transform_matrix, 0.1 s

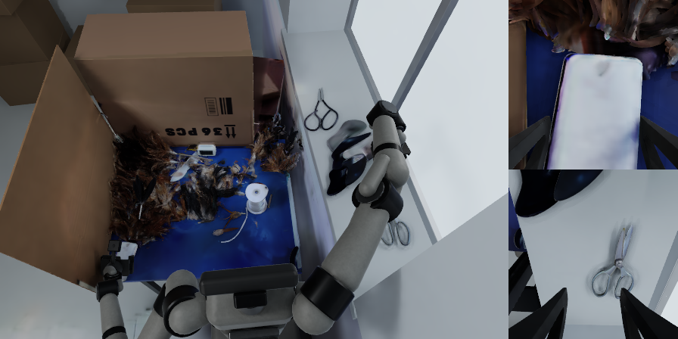R 386 -465 415, -9 0 -100, 4 -100 0, 44. L 288 508 29, 66 1 -75, -10 -99 -11, 73. Camera -136 -5 1282, 53 -4 -85, -9 -100 -1
right matrix: 0.995 0.038 -0.091 0.386 0.038 -0.999 -0.001 -0.465 -0.091 -0.002 -0.996 0.415; gripper: 0.044
left matrix: 0.744 -0.099 0.660 0.288 -0.145 -0.989 0.015 0.508 0.652 -0.107 -0.751 0.029; gripper: 0.073

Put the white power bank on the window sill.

right matrix: 0.995 0.039 -0.090 0.386 0.039 -0.999 -0.001 -0.465 -0.090 -0.002 -0.996 0.415
left matrix: 0.748 -0.102 0.656 0.294 -0.143 -0.990 0.010 0.485 0.648 -0.101 -0.755 0.068; gripper: 0.032
